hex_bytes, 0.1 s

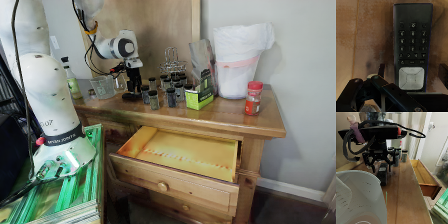R -224 333 926, -3 100 -2, 23 2 97, 78. Camera 352, -5 45 89, 99 10 0

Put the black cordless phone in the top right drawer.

8008008007F17FE7F48F1
